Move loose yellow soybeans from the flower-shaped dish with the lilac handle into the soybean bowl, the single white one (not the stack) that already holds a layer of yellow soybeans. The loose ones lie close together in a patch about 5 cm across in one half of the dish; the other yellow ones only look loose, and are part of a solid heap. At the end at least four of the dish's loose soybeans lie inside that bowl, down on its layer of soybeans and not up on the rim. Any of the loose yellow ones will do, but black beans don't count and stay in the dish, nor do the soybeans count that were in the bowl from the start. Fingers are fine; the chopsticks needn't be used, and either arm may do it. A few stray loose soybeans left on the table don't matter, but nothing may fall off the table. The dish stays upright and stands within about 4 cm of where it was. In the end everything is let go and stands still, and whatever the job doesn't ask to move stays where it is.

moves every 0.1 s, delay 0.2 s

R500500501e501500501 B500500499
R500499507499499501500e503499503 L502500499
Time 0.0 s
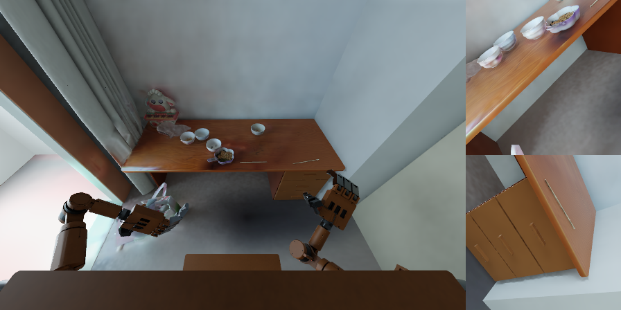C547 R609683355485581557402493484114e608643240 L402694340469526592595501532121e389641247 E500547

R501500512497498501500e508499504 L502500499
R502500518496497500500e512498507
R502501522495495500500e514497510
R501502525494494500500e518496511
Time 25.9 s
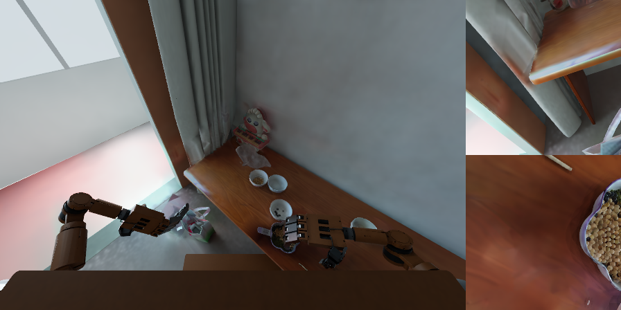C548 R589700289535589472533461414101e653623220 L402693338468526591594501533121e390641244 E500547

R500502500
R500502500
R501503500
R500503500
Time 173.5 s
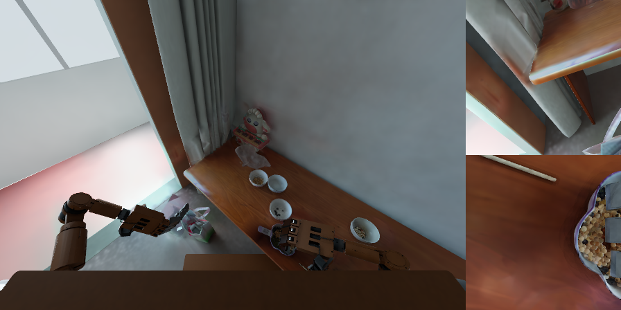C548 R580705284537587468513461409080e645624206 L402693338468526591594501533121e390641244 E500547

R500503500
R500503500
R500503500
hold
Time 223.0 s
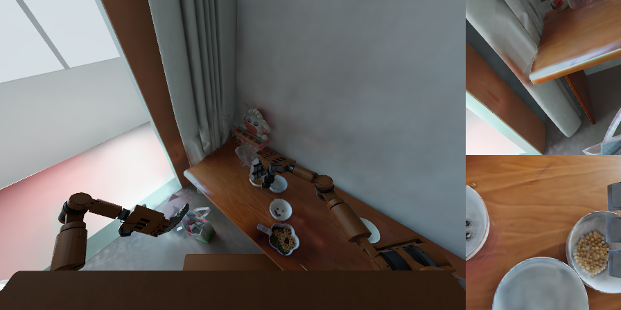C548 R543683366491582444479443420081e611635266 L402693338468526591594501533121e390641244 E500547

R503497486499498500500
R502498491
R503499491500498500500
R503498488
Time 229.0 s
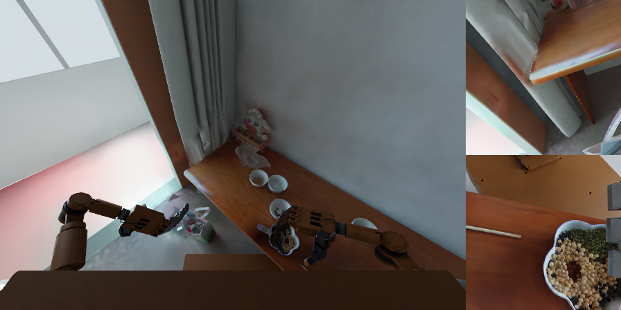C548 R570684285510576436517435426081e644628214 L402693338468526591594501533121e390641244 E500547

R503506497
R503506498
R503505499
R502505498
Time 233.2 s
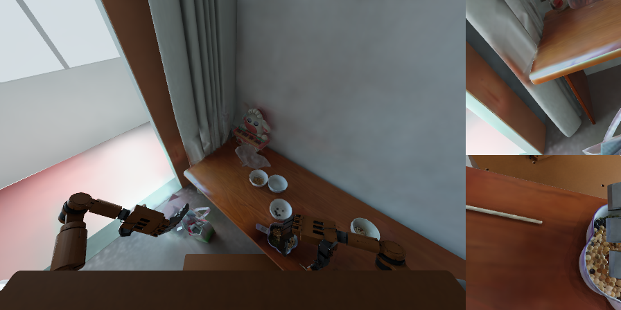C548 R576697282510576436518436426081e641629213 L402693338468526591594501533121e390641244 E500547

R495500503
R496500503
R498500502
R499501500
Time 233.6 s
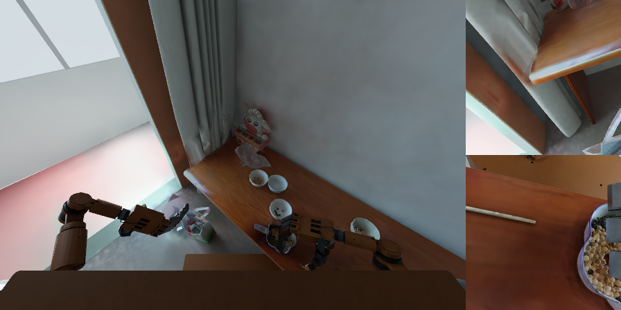C548 R574698283510576436518436426081e640630214 L402693338468526591594501533121e390641244 E500547

R500496500
R500490500
R497486501
R496485502
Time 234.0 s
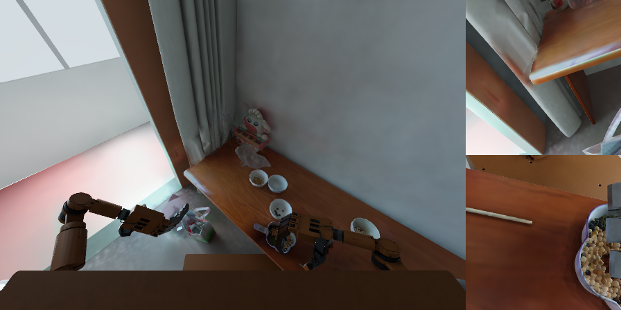C548 R573696283510576436518436426081e640630214 L402693338468526591594501533121e390641244 E500547

R499494503505500496500
R502503502510500492500
R502506501511500491500
R502506500510500491500
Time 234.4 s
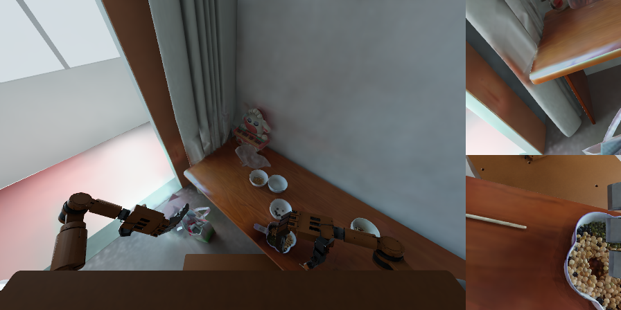C548 R572693284514580442515440421081e642628212 L402693337468526591594501533121e390641244 E500547

R502504500506500495500
R501504500505500495500
R501504501507500494500
R502504501507500494500
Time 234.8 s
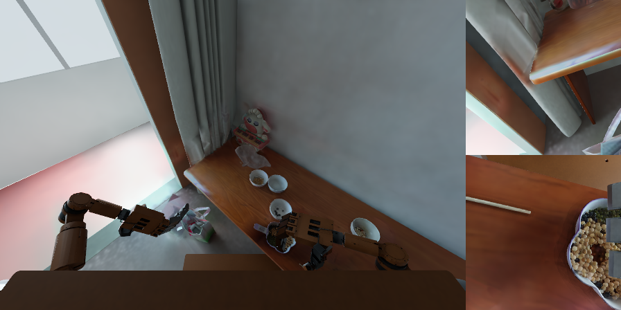C548 R573695284523584451509448415081e642626206 L402693338468526591594501533121e390641244 E500547

R501503500506500495500
R501503500506500495500
R501503500506500495500
R501503501505500496500
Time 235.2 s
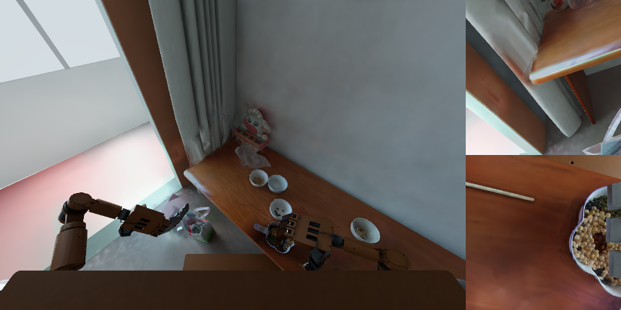C548 R573696285530587460506457410081e642625203 L402693338468526591594501533121e390641244 E500547

R500503500502500498500
R500503500
R500503500
R500503500
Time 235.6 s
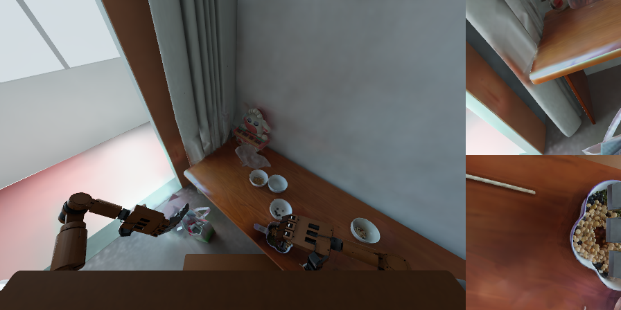C548 R574697285533587464505461408081e641624200 L402693338468526591594501533121e390641244 E500547

R500503500
R500503500
R500503500
R500503500
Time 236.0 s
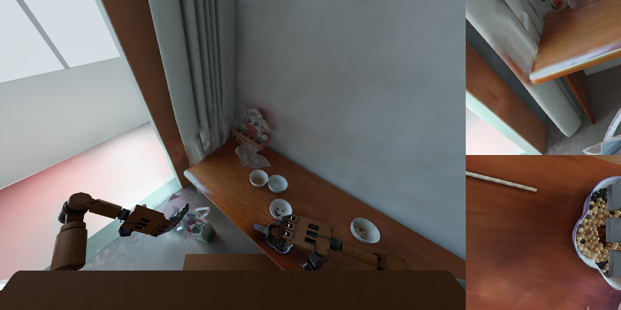C548 R574699285534587464504461408081e640624200 L402693338468526591594501533121e390641244 E500547

R500502500
hold
hold
hold
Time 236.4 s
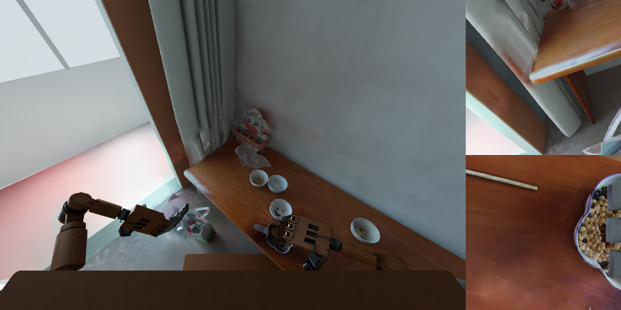C548 R575700285534587464504461408081e640625201 L402693338468526591594501533121e390641244 E500547

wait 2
R500502503500497500500
R499504505500494500500
R498506504501496500500
R498508502
R499510501
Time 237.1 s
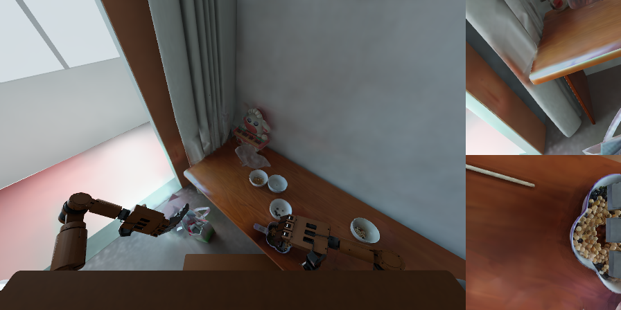C548 R574701287536587467509462408081e639626204 L402693337468526591594501533121e390641244 E500547

R499510500
R500509500
R500509500
R503505499
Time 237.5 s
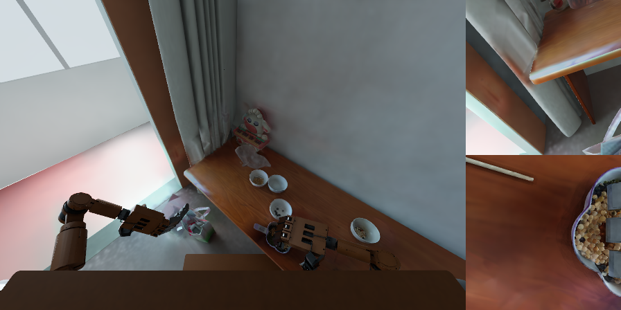C548 R574705287535588467509462408081e638627204 L402693338468526591594501533121e390641244 E500547

R507502497
R508501496
R509501496
R509501496
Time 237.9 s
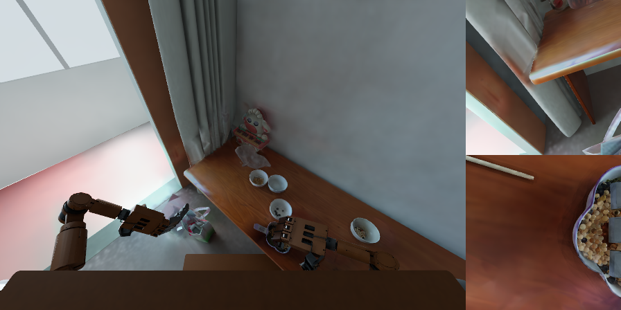C548 R574706287534588467509462408081e637628204 L402693338468526591594501533121e390641244 E500547

R508501497
R509501497
R509500496
R505501497
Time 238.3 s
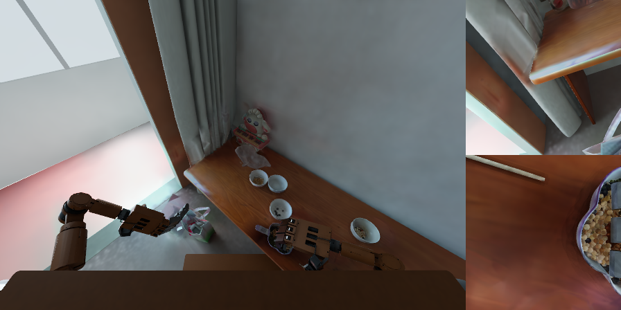C548 R578706285534588467510462408081e639626203 L402693337468526591594501533121e390641244 E500547

R502501499
R501496500
R501493500
R501490500
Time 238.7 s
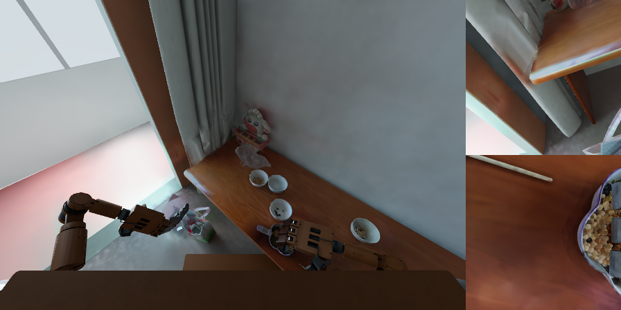C548 R579706284534588467510461408081e640626202 L402693338468526591594501533121e390641244 E500547

R500487500
R496484501
R493483502
R496488501495500503500
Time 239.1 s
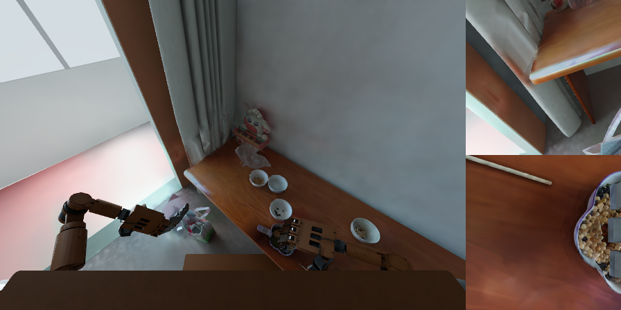C548 R579701284535588467510461408081e642624203 L402693338468526591594501533121e390641244 E500547

R499492499490500507500
R500494499489500508500
R500493500488501509500
R499493499488501509500
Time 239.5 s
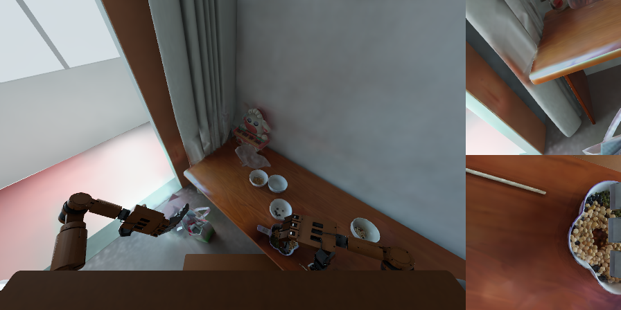C548 R578696284528586456512452413081e644625207 L402693338468526591594501533121e390641244 E500547

R499494499489500508500
R500494499489500509500
R500493499489500509500
R499496499494500505500
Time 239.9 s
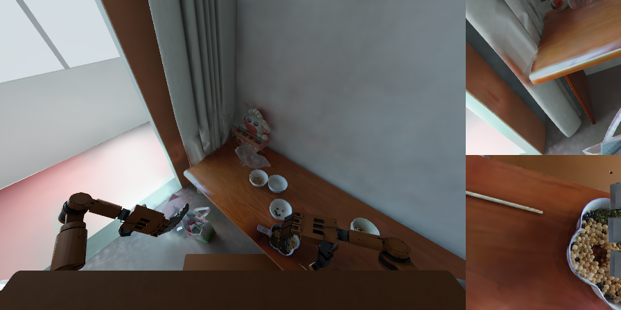C548 R578694283518580443517440422081e645627213 L402693338468526591594501533121e390641244 E500547

hold
hold
hold
hold
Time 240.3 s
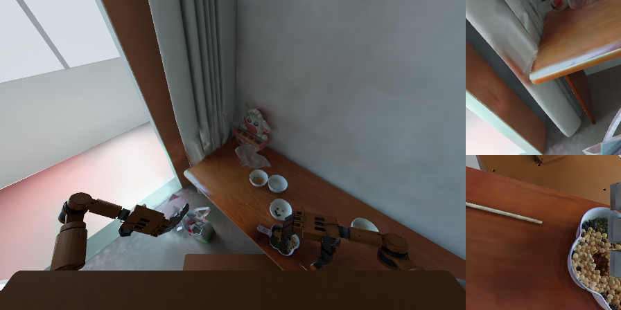C548 R578693283513576437521435426081e645628216 L402693338468526591594501533121e390641244 E500547

R501501498
R502503497
R502503497
R502503497
R501503497
R501502497
